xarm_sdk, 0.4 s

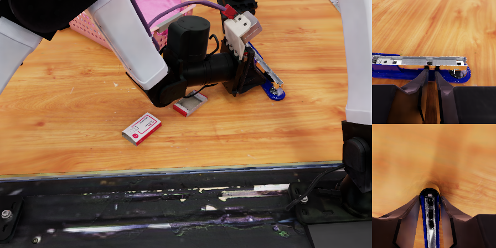R 503 -187 24, 47 10 -88, 21 -98 0, 30. L 292 -218 25, 29 -95 -11, -96 -29 1, 8. Camera -218 -27 437, 68 -4 -74, -6 -100 0
right.set_servo_cartesian([502.5, -186.8, 23.5, -179.9, -28.5, 12.1])
right.set_gripper_position(290)
left.set_servo_cartesian([291.9, -218.1, 24.6, 173.8, -83.7, -66.9])
left.set_gripper_position(80)

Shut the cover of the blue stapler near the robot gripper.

right.set_gripper_position(203)
left.set_servo_cartesian([289.7, -215.1, 15.0, 171.2, -82.0, -64.5])
left.set_gripper_position(74)
